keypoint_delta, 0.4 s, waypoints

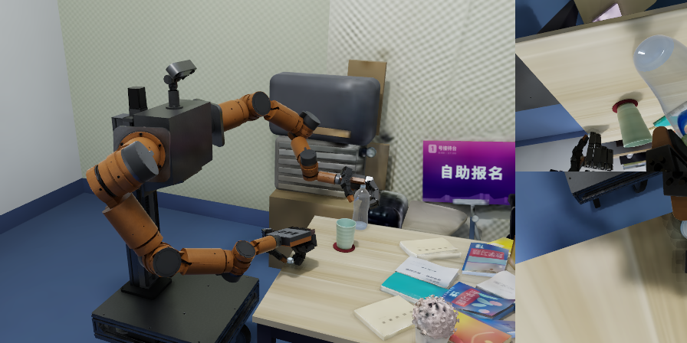R 132 934 1546, 1 100 0, -99 1 -15, 19, tips -94 -81 142, -93 -108 141, -59 -112 139, -37 -90 43, -19 -109 34. L 456 821 1848, -28 52 -81, 90 43 -3, 47, tips -91 66 155, -116 137 141, -88 151 140, -36 90 43, -19 109 35. Base. Head 0 49. Camera 947, 0 34 94, 100 0 0

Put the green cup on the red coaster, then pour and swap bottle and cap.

R499501501515500502488500497t499503503i498496504m491485507r499500499l500500500 L500501500518510500482492501t498504497i497508511m495511512r499500499l500500500 B500500499
